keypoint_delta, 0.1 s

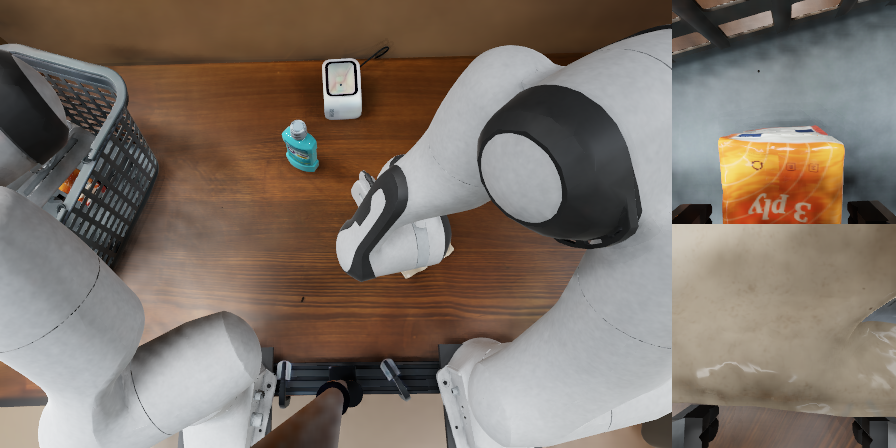R 75 873 268, -12 99 -7, 45 -1 -89, 78. L -568 820 369, 15 98 -10, 50 1 86, 71. Camera 896, -1 95 32, 100 1 0

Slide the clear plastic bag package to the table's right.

R533499505499499500496500499 L503471500504499506499502499
